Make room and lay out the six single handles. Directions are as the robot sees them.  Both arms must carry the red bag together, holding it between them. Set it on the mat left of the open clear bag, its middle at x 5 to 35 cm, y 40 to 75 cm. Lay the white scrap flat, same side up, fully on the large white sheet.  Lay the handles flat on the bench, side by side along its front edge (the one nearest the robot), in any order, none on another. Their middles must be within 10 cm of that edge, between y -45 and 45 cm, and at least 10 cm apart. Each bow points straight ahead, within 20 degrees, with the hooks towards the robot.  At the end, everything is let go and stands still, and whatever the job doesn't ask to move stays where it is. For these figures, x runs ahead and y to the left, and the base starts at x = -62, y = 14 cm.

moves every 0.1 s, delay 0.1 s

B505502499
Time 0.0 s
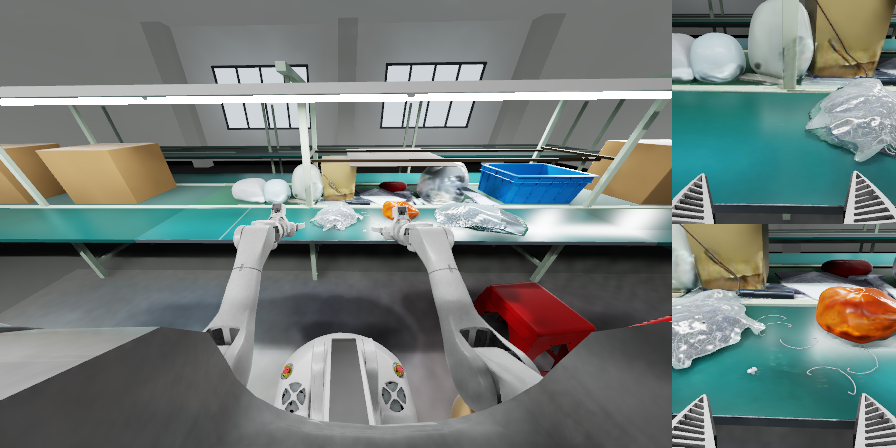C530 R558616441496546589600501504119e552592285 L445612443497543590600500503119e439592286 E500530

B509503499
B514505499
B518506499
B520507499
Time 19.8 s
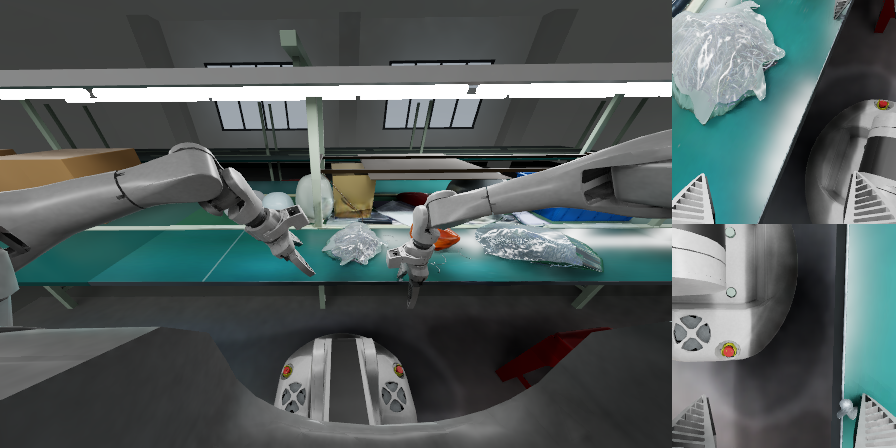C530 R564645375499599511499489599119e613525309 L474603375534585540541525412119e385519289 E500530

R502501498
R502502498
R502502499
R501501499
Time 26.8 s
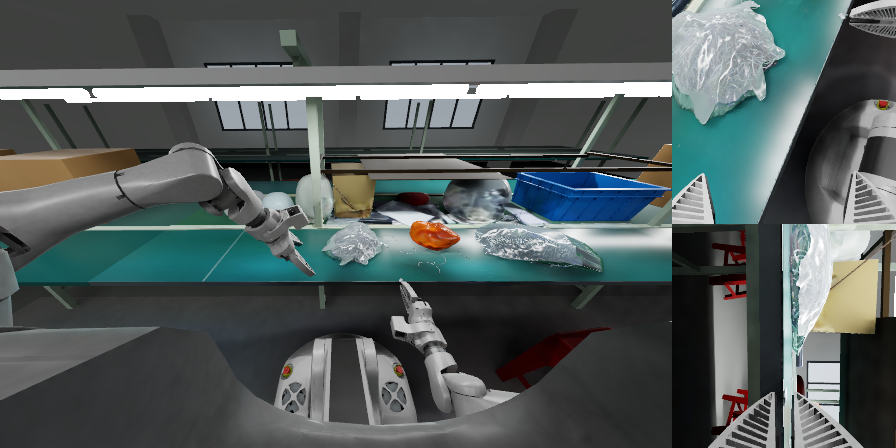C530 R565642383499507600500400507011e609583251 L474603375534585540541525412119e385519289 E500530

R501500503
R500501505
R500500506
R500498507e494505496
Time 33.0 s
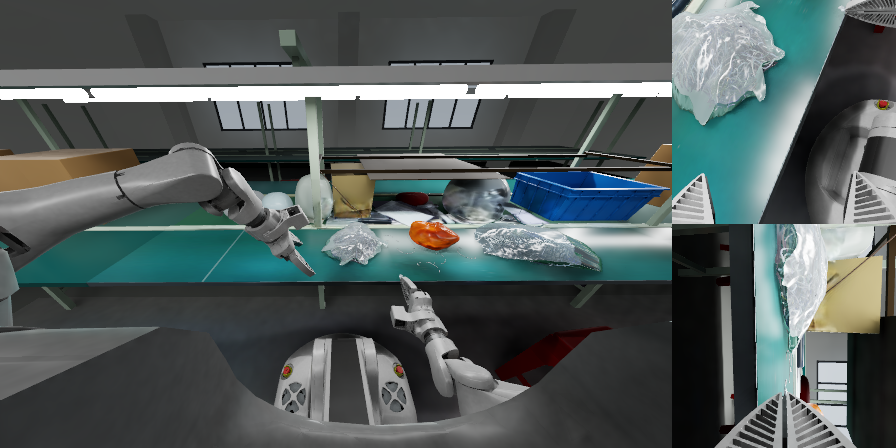C530 R564632387499519598501402519000e614578251 L474603375534585540541525412119e385519289 E500530

R504453522483500499500e525467529
R504455524482500499500e518470534
R502454524483500500500
R503452526483501500500
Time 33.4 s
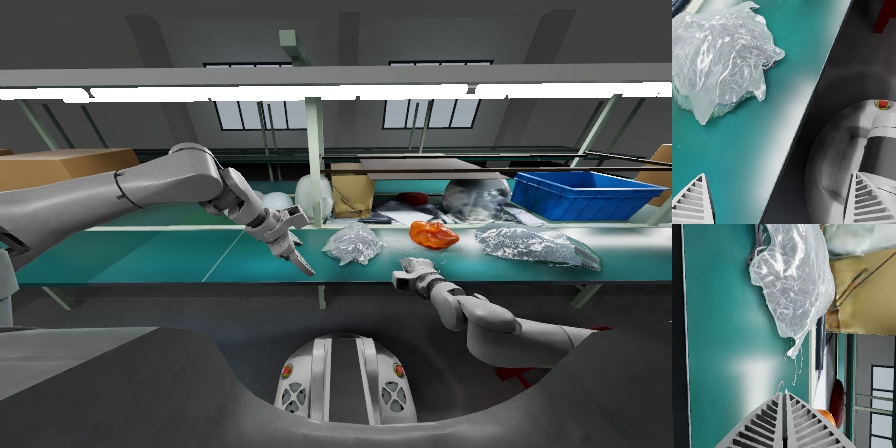C530 R565617394498546589500411546000e623565263 L474603375534585540541525412119e385519289 E500530

R503451527483501500500
R501464519492500500500
R501480511
hold
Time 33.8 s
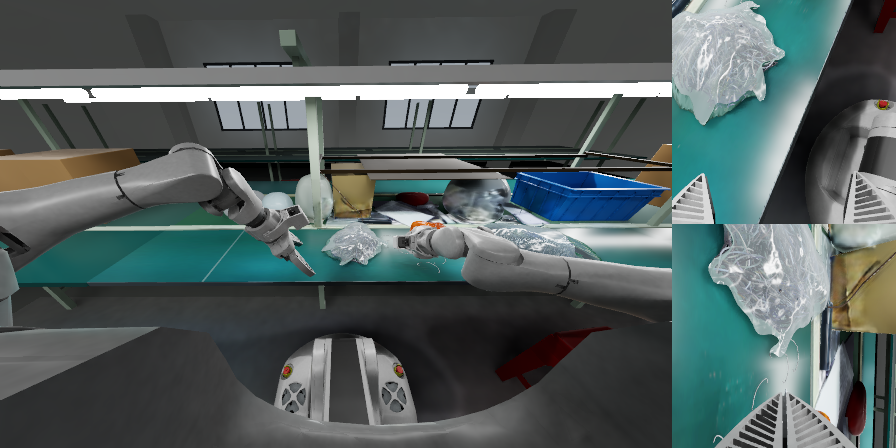C530 R566604401499557582500418557000e624558276 L474603375534585540541525412119e385519289 E500530

R499503499
R499503499
R499503499
R499502499
R499502499
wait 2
B506499500
B510497500
B515495500
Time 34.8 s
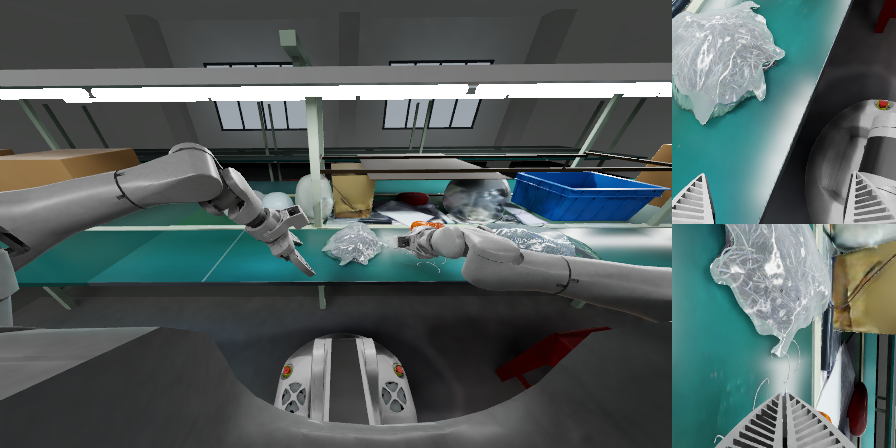C530 R566605401499558582500418558000e625558276 L474603375534585540541525412119e386519290 E500530

B518493500
B519491500
B520490500
B520489500
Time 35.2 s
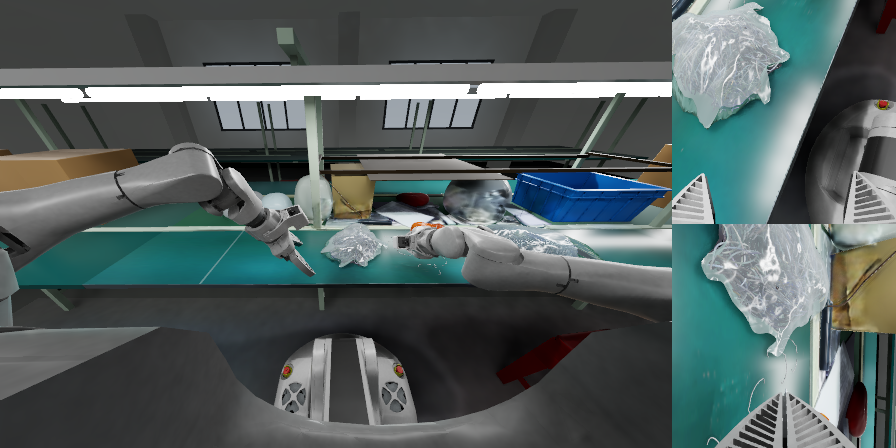C530 R565608403499558582500418558000e624560277 L474606376534585540541525412119e385522291 E500530

B520489500
B520489500
B520489500
B519489500
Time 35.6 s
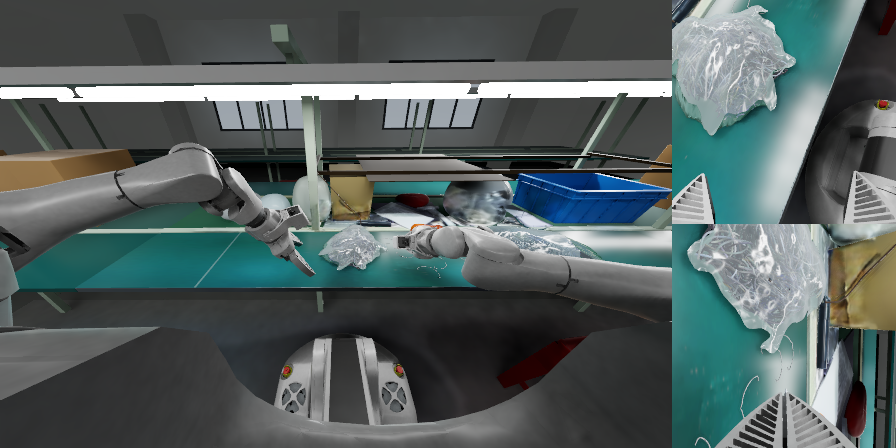C530 R565607402499558582500418558000e624559277 L474605375534585540541525413119e385521289 E500530

B519489500
B519489500
B520489500
B520489500
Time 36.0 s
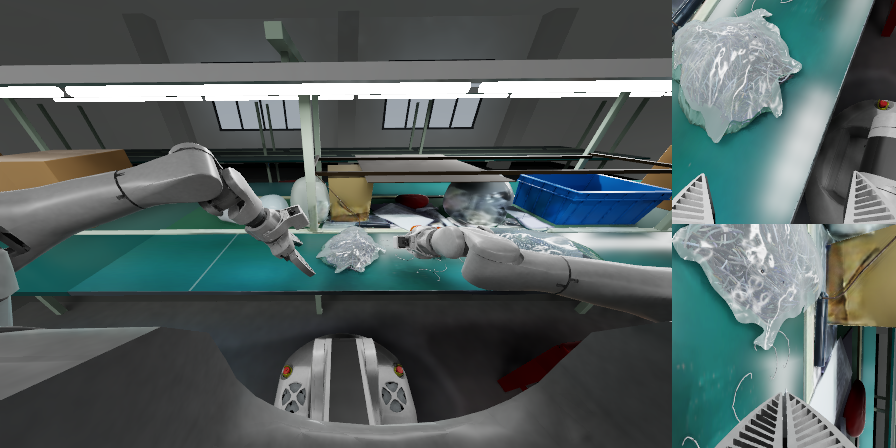C529 R567604408498558582499418558000e627557283 L476603381534585540542525413119e388519295 E500530

B520488500
B520488500
B520488500
B520489500
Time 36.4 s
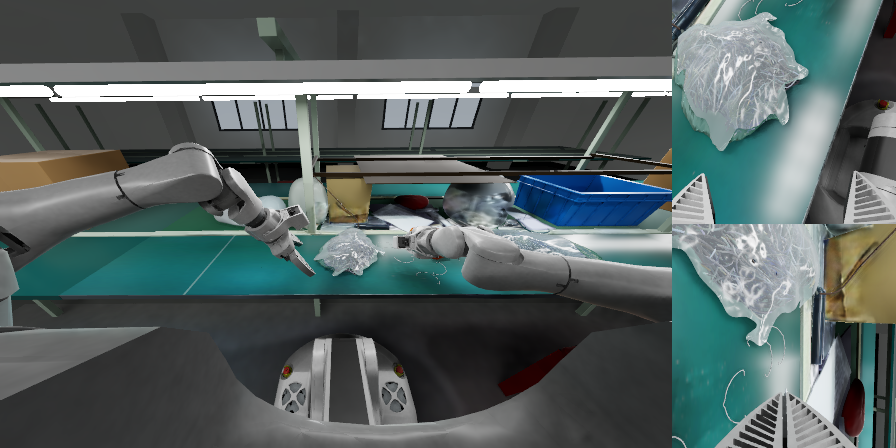C530 R566607400499558582500418558000e625559275 L475605374534585540541525412119e386521288 E500530

B520489500
B519489500
B519489500
B519489500
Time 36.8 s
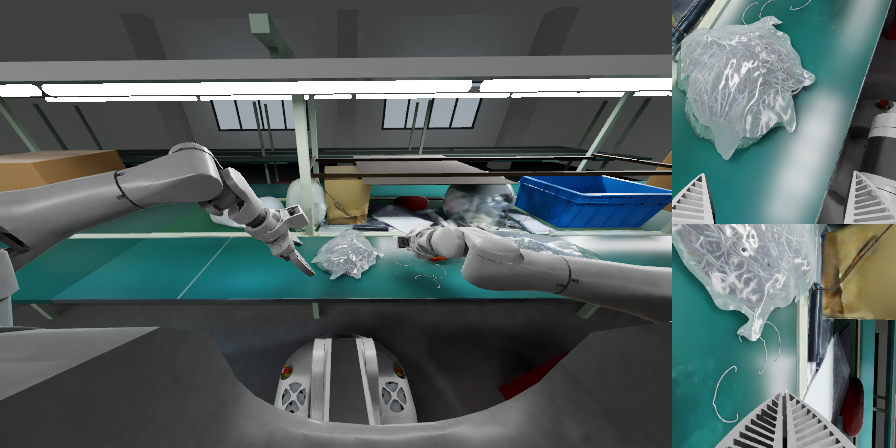C530 R569608397500558582500418558000e626561272 L477607372534585540540525412119e387522287 E500530

B519489500
B520489500
B520489500
B520489500
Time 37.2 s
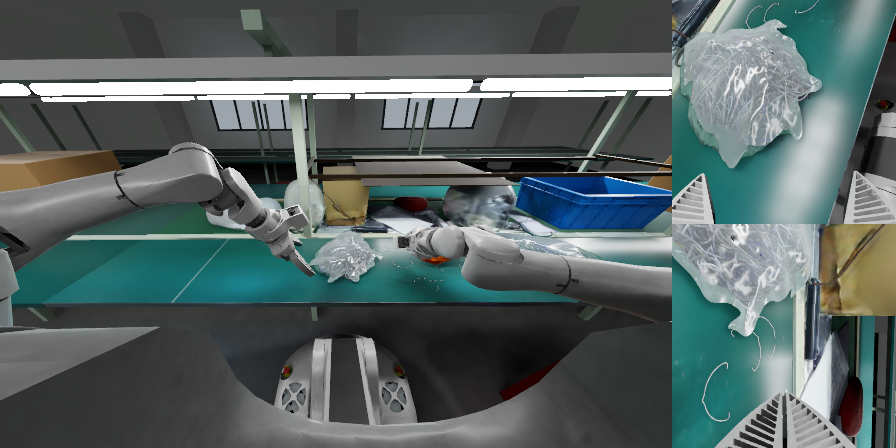C529 R565605403499558582500418558000e624558278 L474604376534585540541525412119e385520290 E500530

B520489500
B520489500
B520489500
B520489500
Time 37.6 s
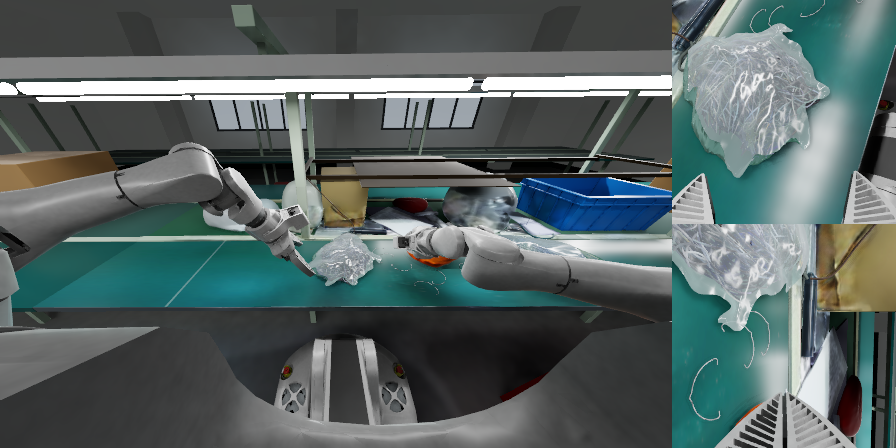C530 R569605398498558582499418558000e629558273 L478604371533585540542525413119e390520284 E500530

B519489500
B519489500
B519489500
B519489500
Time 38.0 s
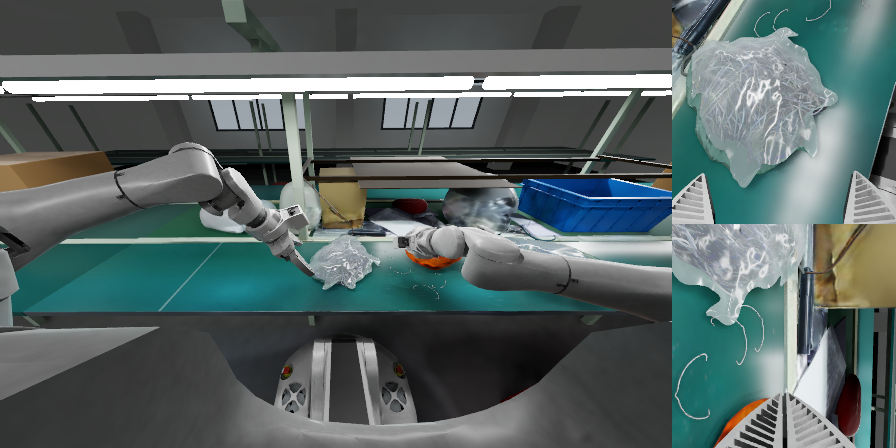C530 R560608402500558582500418558000e618560276 L469606376534585540540525412119e379522292 E500530

B520489500
B520489500
B520489500
B520489500
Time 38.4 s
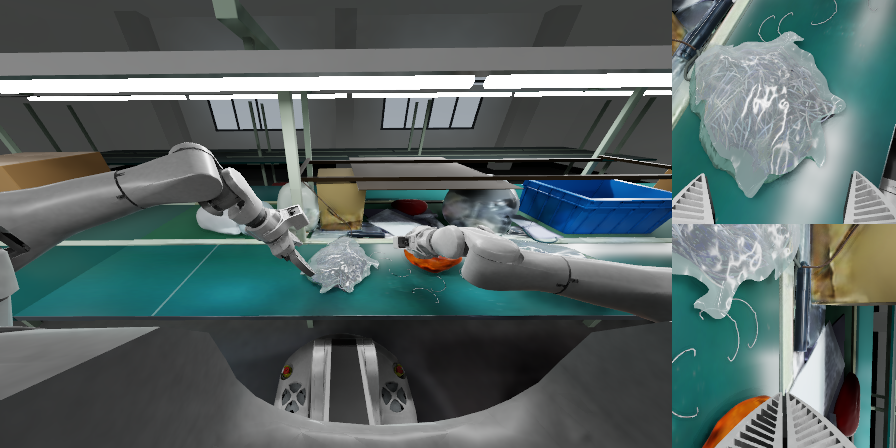C530 R566607405499558582500418558000e625560279 L475605378534585540541525412119e386521292 E500530

B520489500
B520489500
B520489500
B519489500
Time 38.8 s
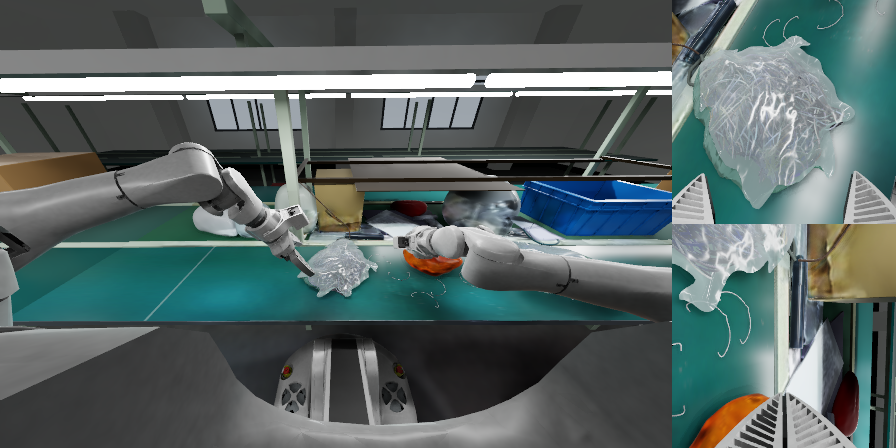C530 R563606403499558582500418558000e622559278 L472605377534585540541525412119e383520292 E500530

B519489500
B519489500
B520489500
B520489500
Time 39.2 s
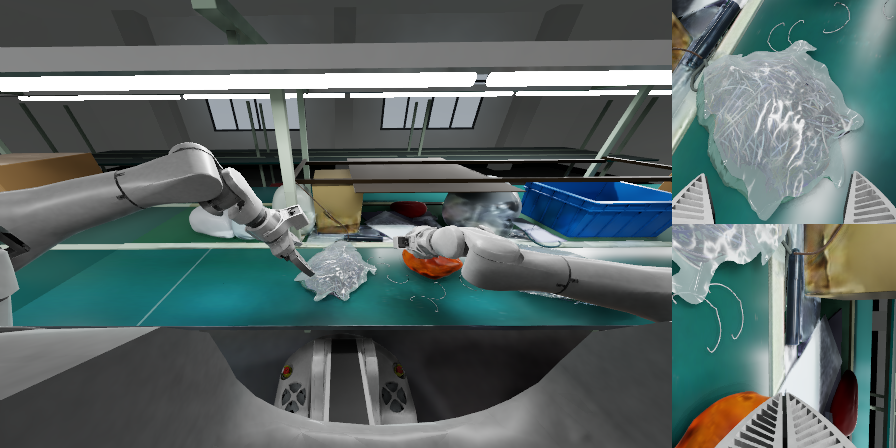C530 R569604404499558582500418558000e627557278 L478603377534585540541525412119e388518292 E500530

B520489500
B520489500
B520489500
B520489500
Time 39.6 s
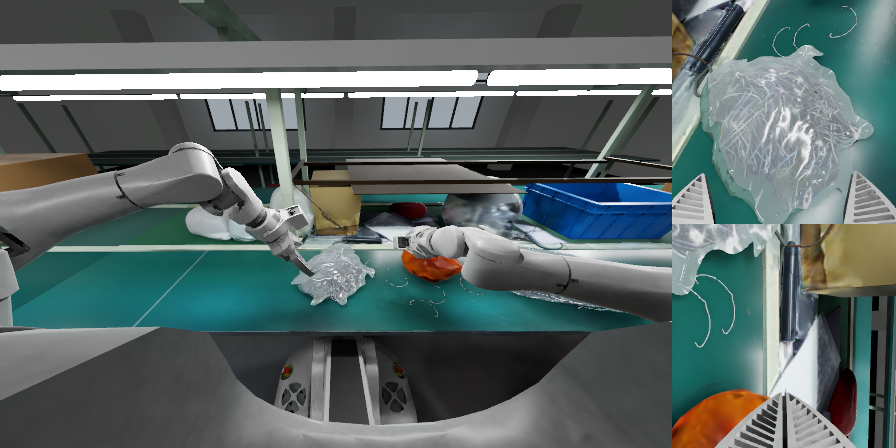C530 R567607402499558582500418558000e626559276 L476605375534585540541525412119e387521290 E500530

B519488500
B519488500
B519488500
B520489500
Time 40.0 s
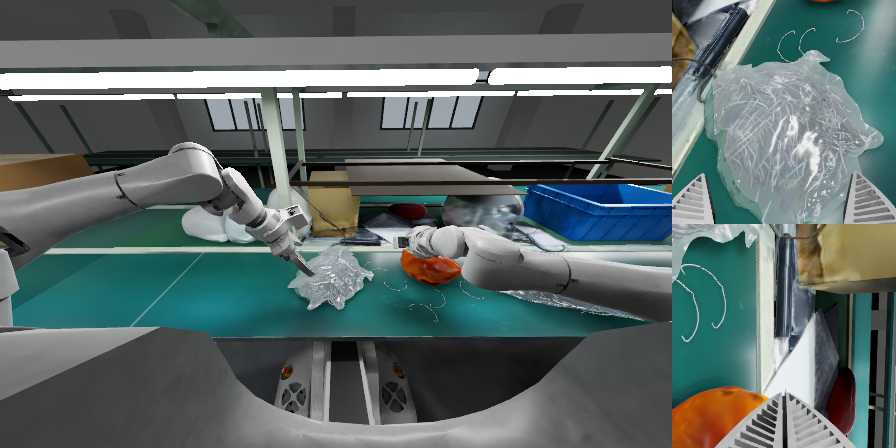C529 R566606405499558582500418558000e625558279 L475604378534585540541525412119e386520292 E500530

B520489500
B520489500
B520489500
B520489500
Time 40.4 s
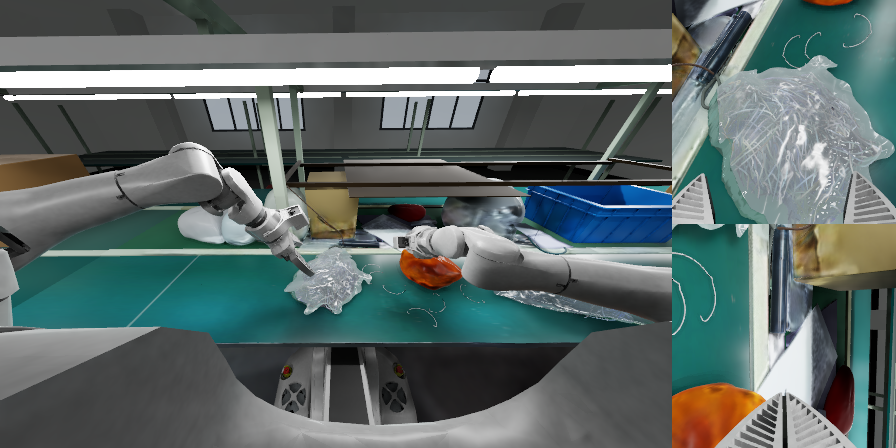C529 R566604401499558582500418558000e624557275 L475603374534585540541525412119e386518289 E500530

B520489500
B519489500
B519489500
B519489500
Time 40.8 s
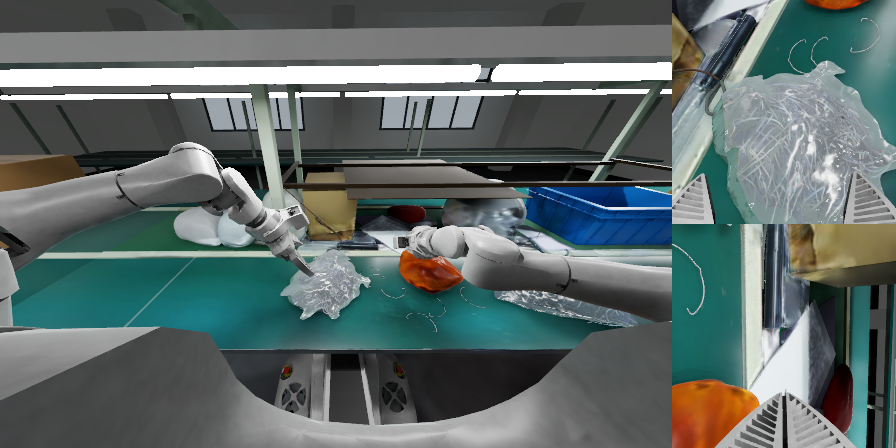C530 R566606402499558582500418558000e625559277 L475605376534585540541525412119e386520290 E500530

B519489500
B520489500
B516491500
B511494500
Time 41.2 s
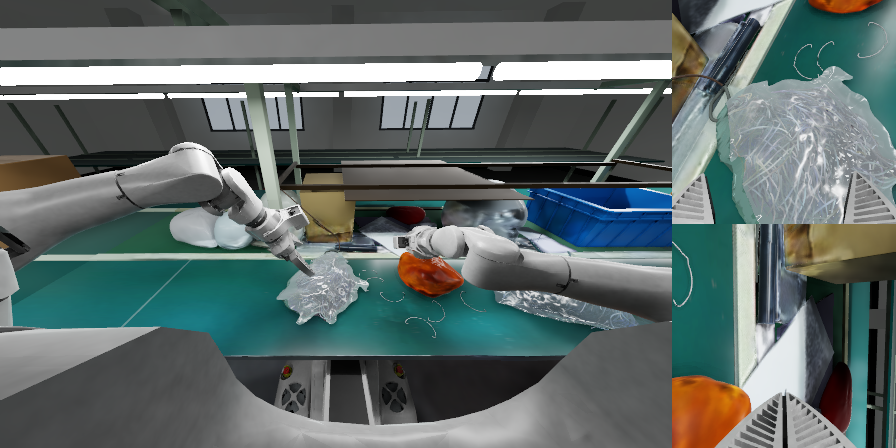C529 R562607403498558582500418558000e621559277 L471605376534585540542525413119e382521289 E500530

B507496500
hold
hold
hold
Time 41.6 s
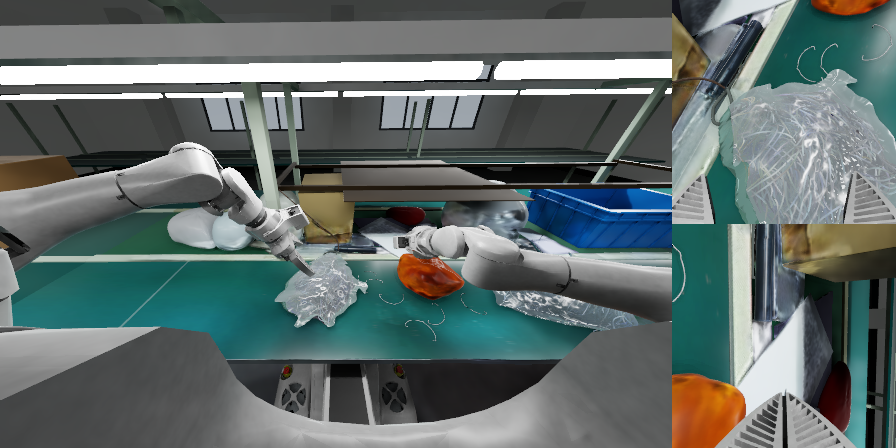C530 R565606401499558582500418558000e622560276 L474605374534585540541525412119e384521289 E500530

hold
R502506510498502500500
R503512521497503500500
R503513530497505501500
R502515533496505501500
R501515533496504501500
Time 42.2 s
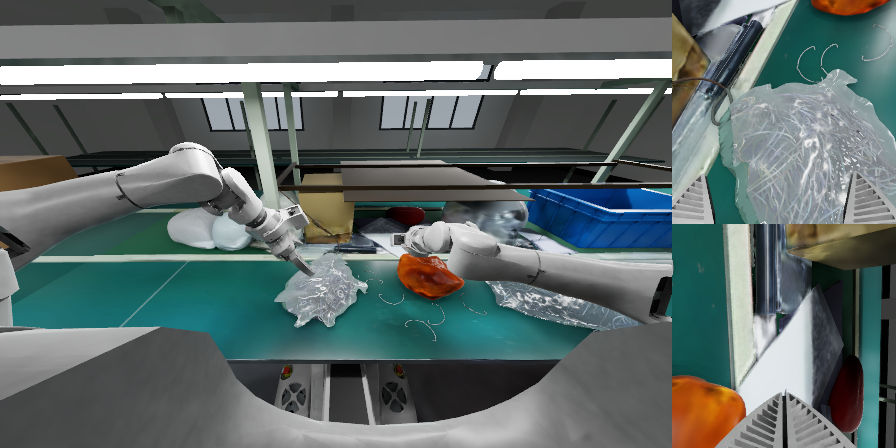C530 R567614409504563577504422563000e617563283 L474605374534585540541525412119e384521289 E500530

R501513534497504501500
R501516533496505501500e474512524
R501517532496505501500e472511524
R500516533497505501500
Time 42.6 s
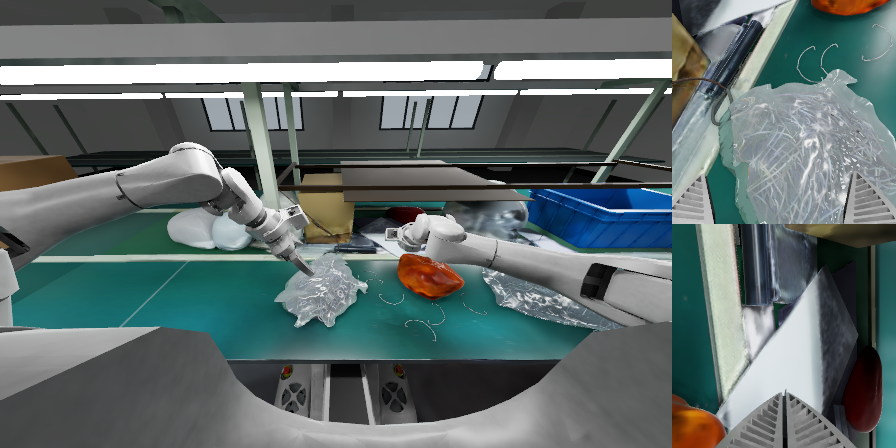C530 R569621422509567573509426567000e607566293 L474605374534585540541525412119e384521289 E500530

R501516533496505501500
R499517531496504501500
R499515531497504501500
R499515528497504501500
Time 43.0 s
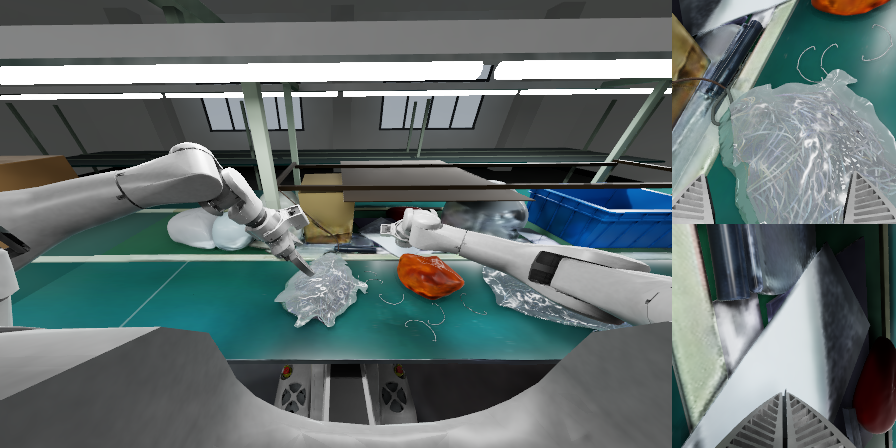C530 R571628434514571569514430569000e596568302 L474605374534585540541525412119e384521289 E500530

R499512525497504501500
R498509521498503500500
R497504513
R496507506
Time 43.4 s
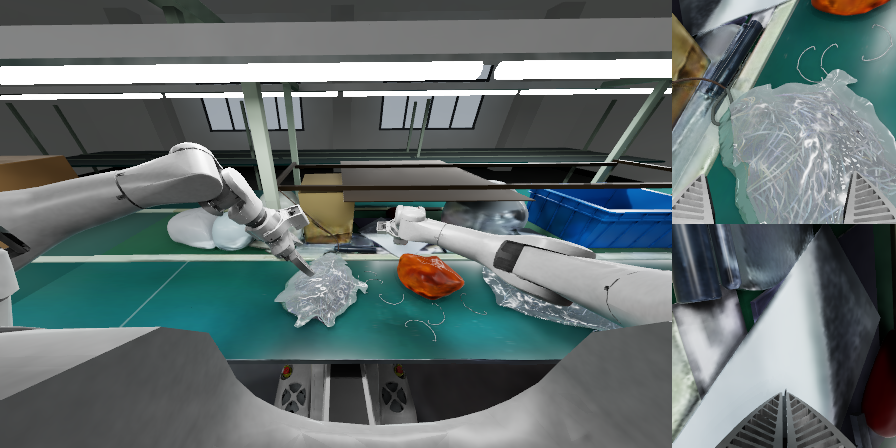C530 R571632442517573566517432571000e587567308 L474605374534585540541525412119e384521289 E500530

R498510502
R499511500
R499510499
R499509499
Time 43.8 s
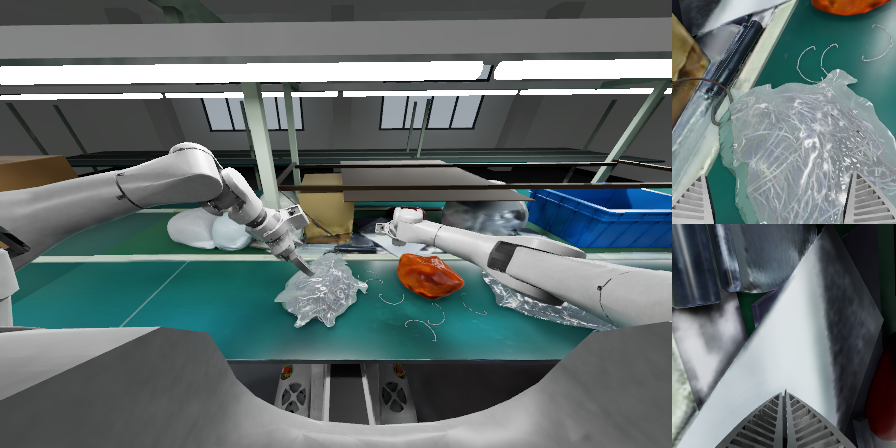C530 R571635443517573567517431571000e585568308 L474605374534585540541525412119e384521289 E500530

R499509500
R499508500
R499507500
R499506500
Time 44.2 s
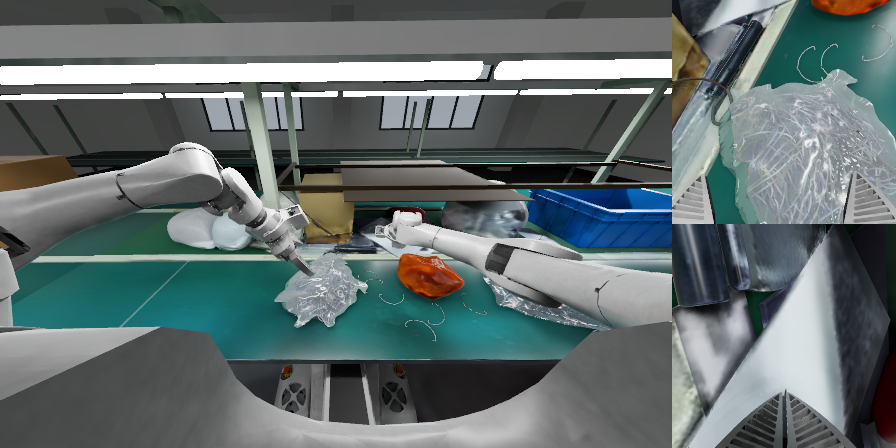C530 R571638443517573567517431571000e584569308 L474605374534585540541525412119e384521289 E500530

R499504500
R499502500
hold
hold
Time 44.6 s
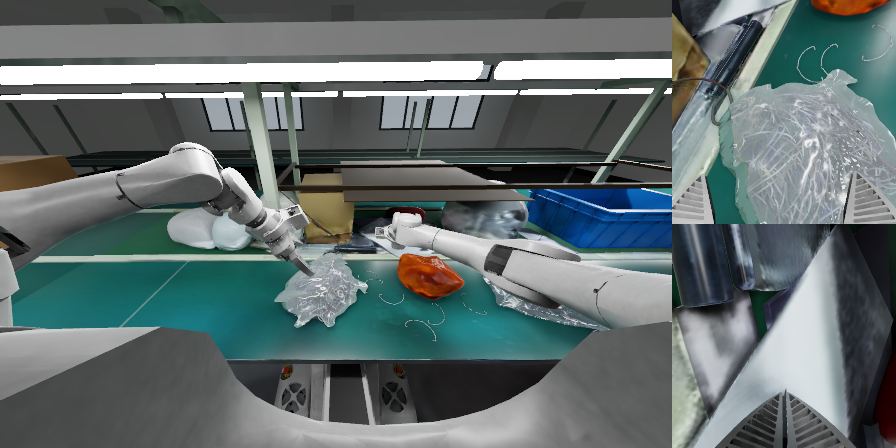C530 R571639442517573566517431571000e584569308 L474605374534585540541525412119e384521289 E500530

hold
hold
R500501500499500501514
R500501500499500501514
R500500500500500500510
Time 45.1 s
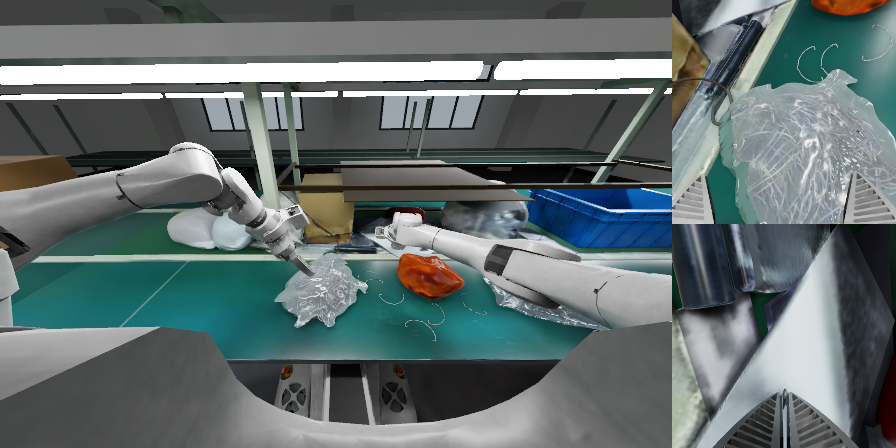C530 R570639442516573566518432571012e584569308 L474605374534585540541525412119e384521289 E500530

hold
hold
hold
hold
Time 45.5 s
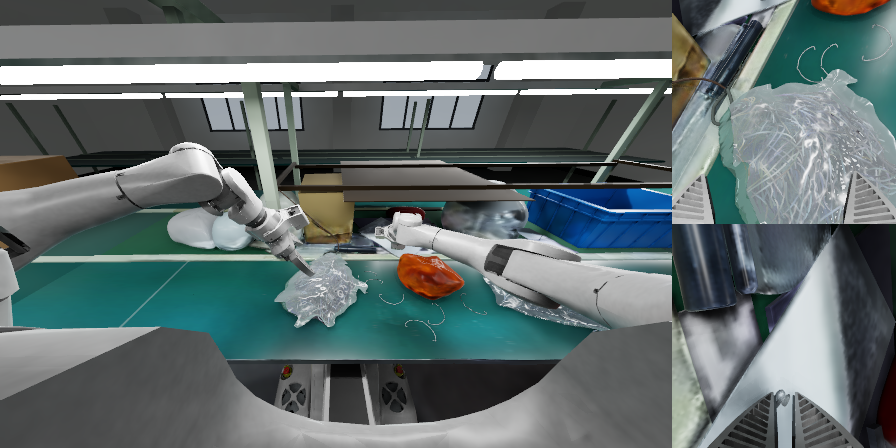C530 R570639442516573566518432571013e584569307 L474605374534585540541525412119e384521289 E500530

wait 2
R500499497
R499498494
R499498491
R499499489
R499491488
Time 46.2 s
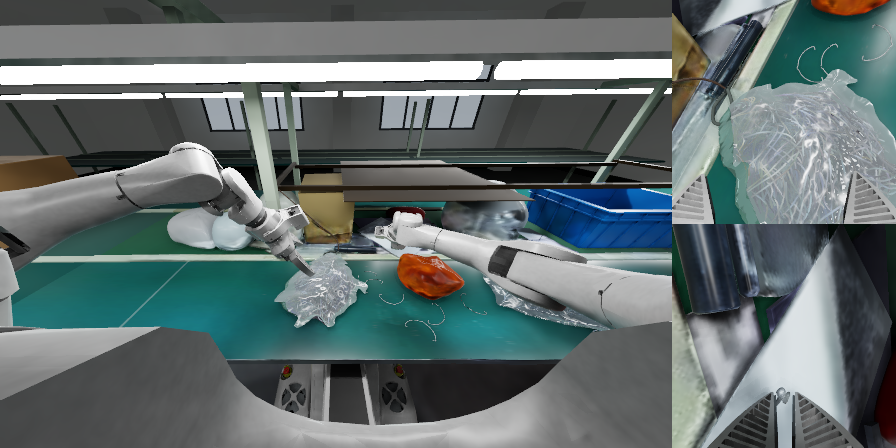C530 R569637440516573567518432571013e587569306 L474605374534585540541525412119e384521289 E500530

R498483488
R497474481
R495467475
R494465467
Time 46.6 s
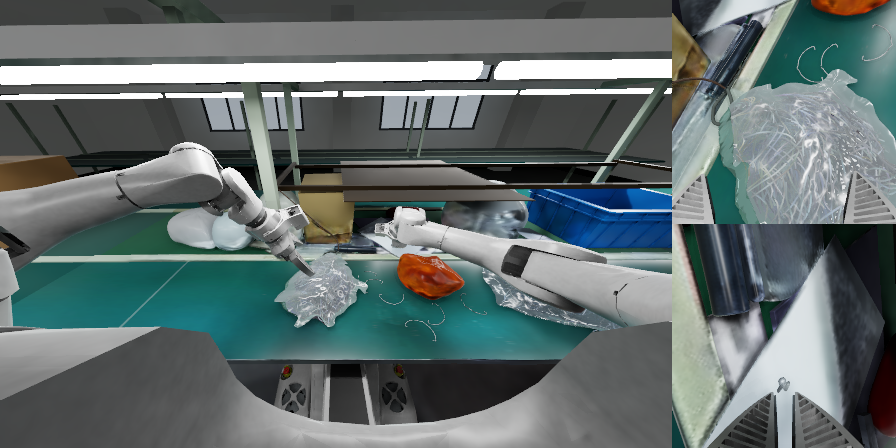C530 R567628432516573566518432571013e593567305 L474605374534585540541525412119e384521289 E500530

R493464463
R493468463
R493471465
R497483480e506499496
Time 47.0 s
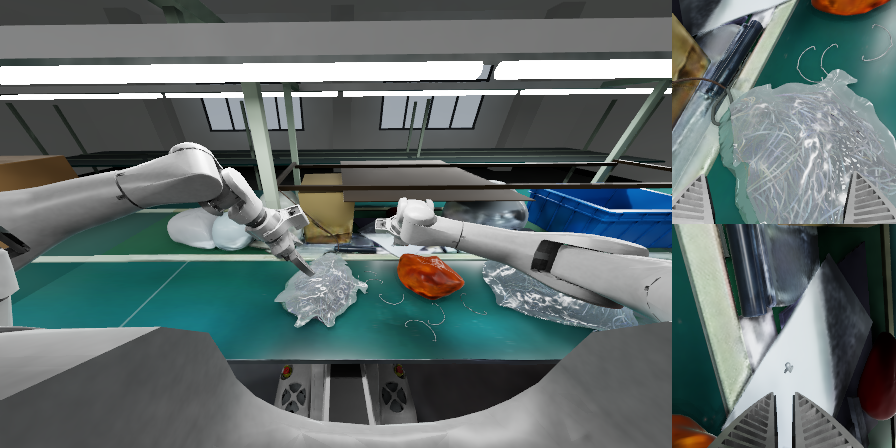C530 R564615417516573566518432571013e600563303 L474605374534585540541525412119e384521289 E500530

R499497493
R501504498
R500502499
hold
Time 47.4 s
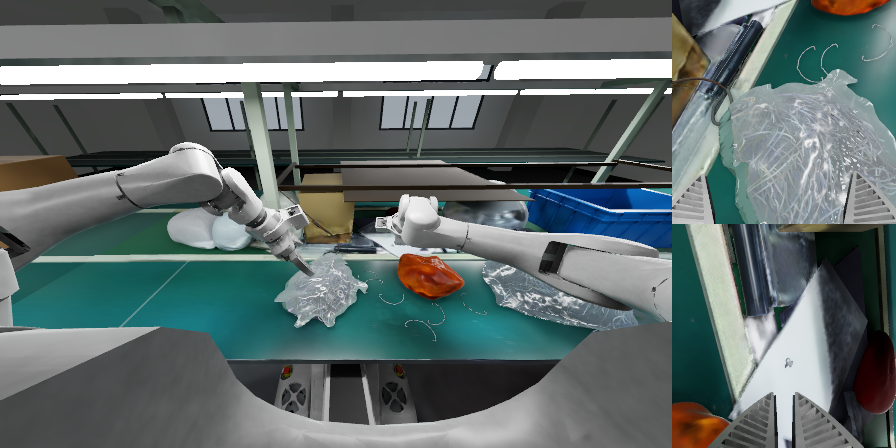C530 R563614415516573566518432571013e602563302 L474605374534585540541525412119e384521289 E500530

hold
R503490497499500501540 L513503502500501500500
R506479495499500502540 L525505504499503500500
R514477490499500506540 L535508504498505499500
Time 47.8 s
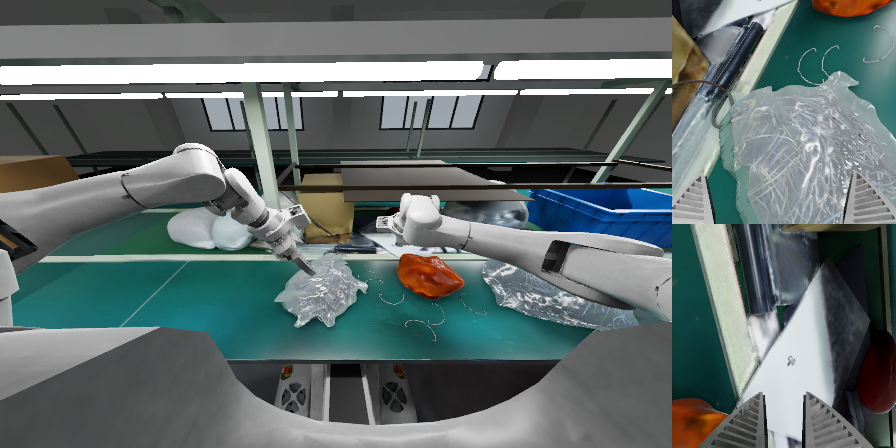C530 R564611414515574565518433572049e604561301 L478606375535585539539525411119e387522293 E500530

R521483483497501509540 L537507507499505499500
R525494477495500509540 L539507506499505499500e520500528
R517501483496499506540 L527504504499504499500e513494519
R518506482496499506528 L527497510501504498500
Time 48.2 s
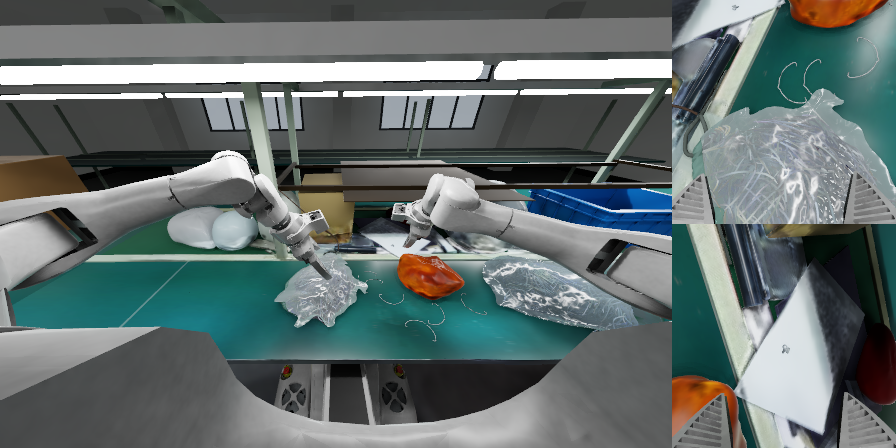C530 R573604408506577563527438574106e613559294 L491610377538586535534522409119e394524303 E500530

R520506477495499509514 L532502509500505499500
R526507474495500510500 L539506506499506499500
R518512479496500506500 L528503504500504498500
R518513479495499506500 L528503504500504498500
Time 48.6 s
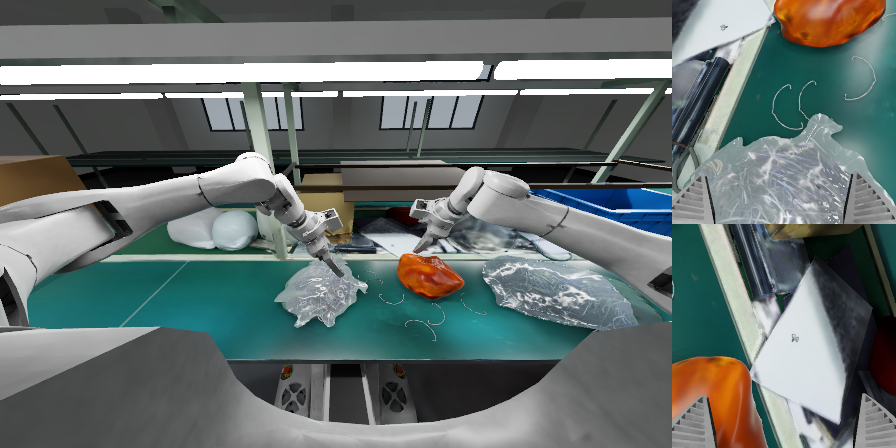C530 R581603401497580560535445576119e620558283 L502611380541585533529522407119e401524310 E500530

R519508477495499509500 L532507505499504499500e521494518
R528508475494500509500 L540507505499505498500e526493521
R517515478494500506500 L528498508501504498500
R518513480495500506500 L527500507501504499500
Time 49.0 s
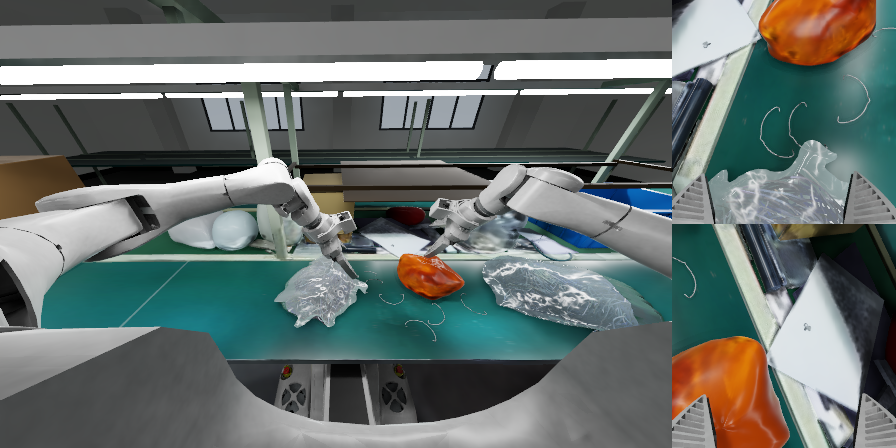C530 R588603394487582555540454579119e625555272 L513614381544585529524520405119e408524316 E500530

R520507477495499509500 L532505506500505499500
R527510473494500510500 L540507505500506498500
R516517477493499506500e499509484 L528504503500504498500
R515517477493499507500e497512488 L528504503499504499500
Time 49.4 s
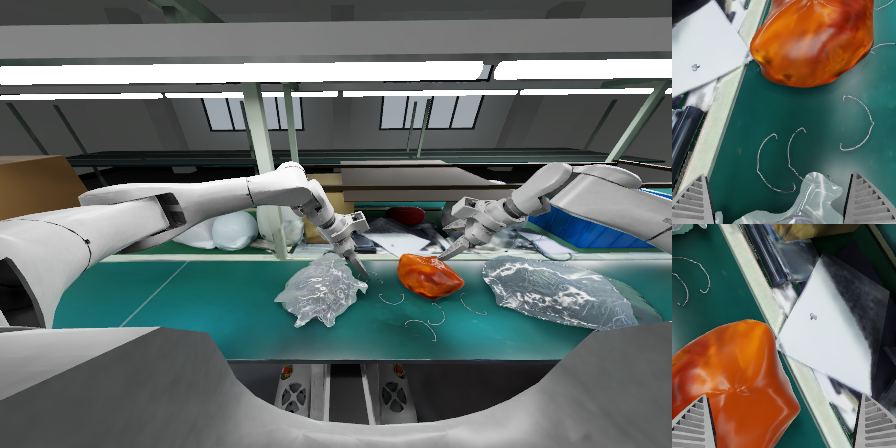C530 R597604386477583550545463581119e628554264 L525616384547584527519520404119e417524321 E500530

R517507479495500510500 L532506505499504499500
R523508475494500511500 L539506506500505498500
R513511481495500508500 L527504503500504498500
R512516486497500506500 L528504502500504498500
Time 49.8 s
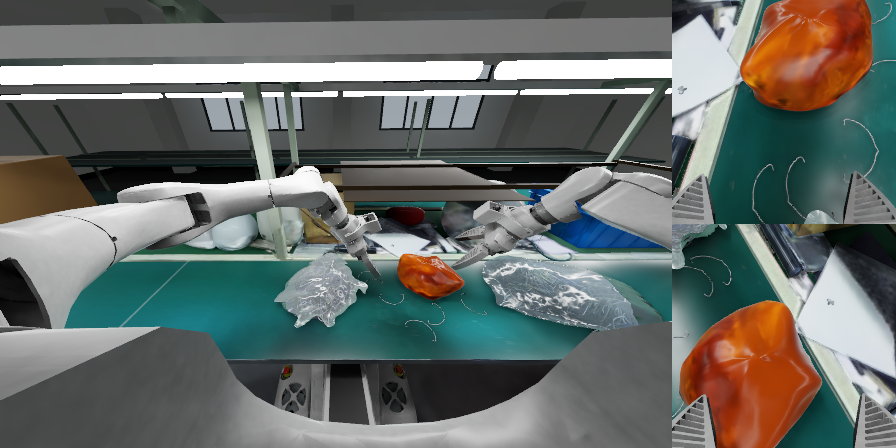C530 R604605379467583546549474583119e627557259 L536619386550583524515519403119e426525325 E500530

R512521485497500507500e501500489 L533506504500505499500
R514524484496500507500e502497490 L537507504500505498500
R512519488496500504500 L528504503500504498500
R505517494 L522504502499503499500
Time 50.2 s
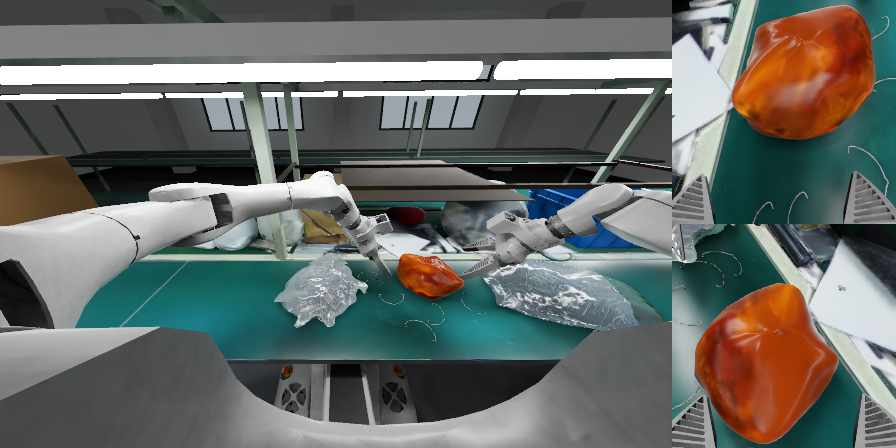C530 R609612374460581542551481584119e627558256 L547621388553582521510519402119e435526327 E500530

R500518497 L521505501499503499500
R499517499 L521503501500503499500
R500516499e501498497 L517503501
R500513499e502496497 L513503500500502499500
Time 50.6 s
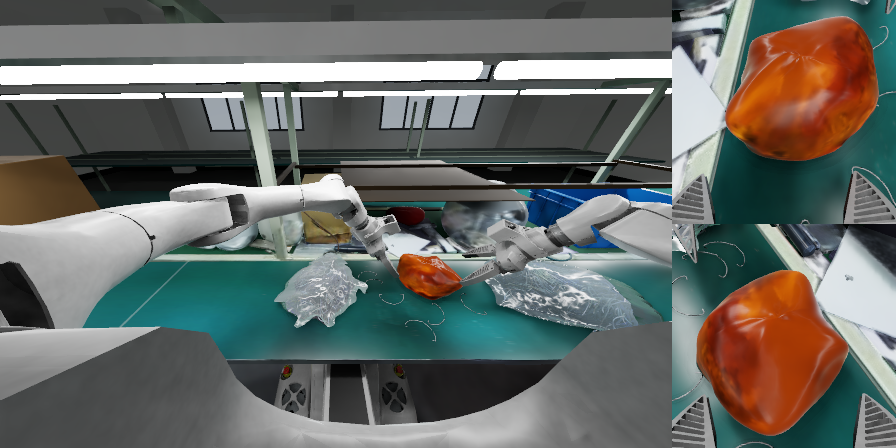C530 R609618374460581542551482584119e627559255 L554623389554582519508518402119e441526328 E500530

R500511498 L511502500
R499509499 L509503500500502500500
R499508499 L509503499
R499507500 L509502499500502500500
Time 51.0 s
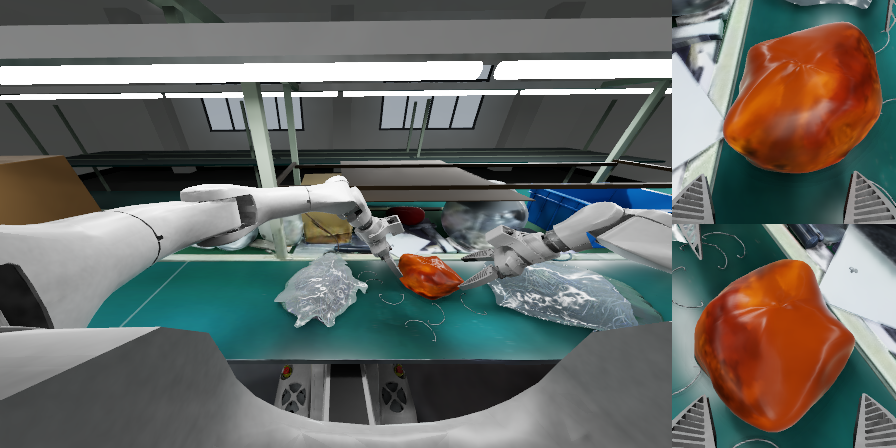C530 R610622373460582541550482584119e627559255 L557623390555582518506518402119e445527328 E500530

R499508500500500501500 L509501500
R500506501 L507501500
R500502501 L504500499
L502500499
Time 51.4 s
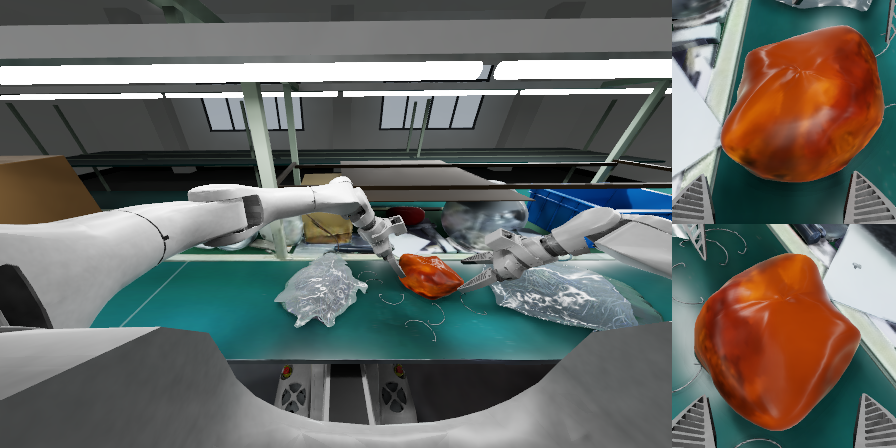C530 R610624373459582541551483584119e627560255 L560624390555581518505518402119e448527328 E500530

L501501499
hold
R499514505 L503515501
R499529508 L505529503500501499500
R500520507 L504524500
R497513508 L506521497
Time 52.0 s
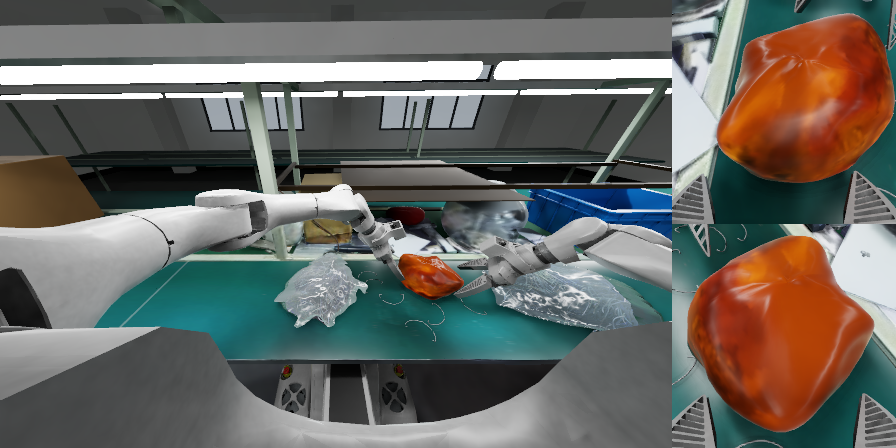C530 R609632374459582541551483585119e625562256 L561631391556581518505518402119e450530328 E500530

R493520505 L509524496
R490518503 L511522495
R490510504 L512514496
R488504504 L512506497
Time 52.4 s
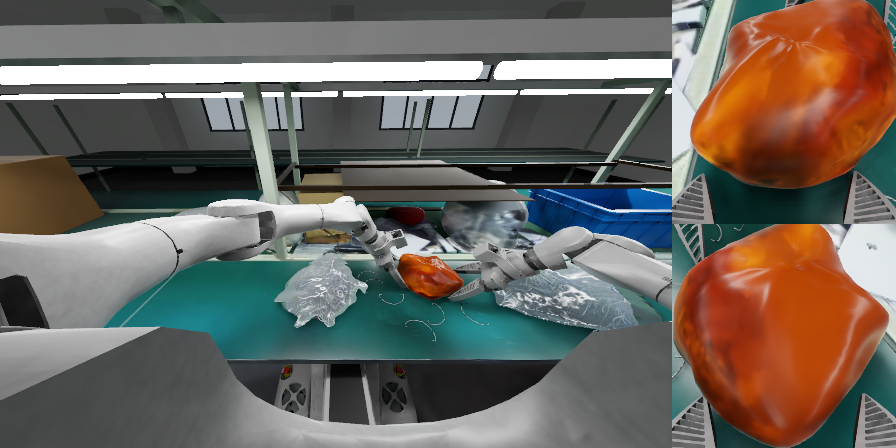C530 R606638376459581541550482585119e624565257 L564638390556581517504518402119e455534327 E500530

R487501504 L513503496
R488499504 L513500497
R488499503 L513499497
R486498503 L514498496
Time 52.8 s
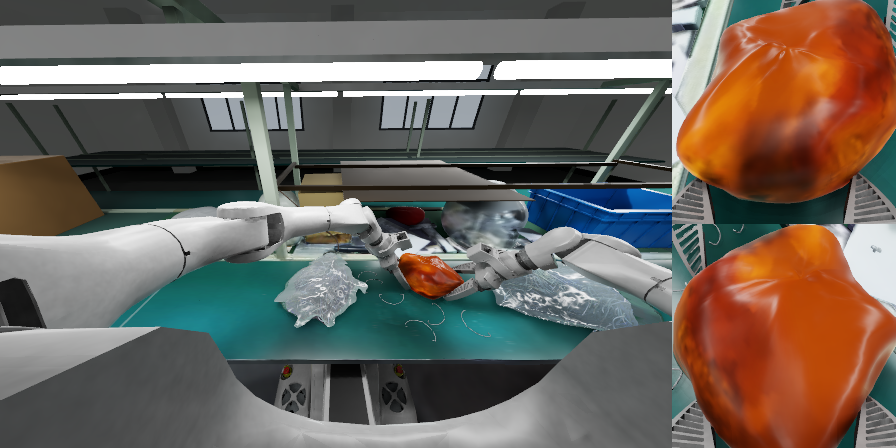C530 R604639377461582542551482584120e623566257 L567639390555582518505518402119e458534327 E500530

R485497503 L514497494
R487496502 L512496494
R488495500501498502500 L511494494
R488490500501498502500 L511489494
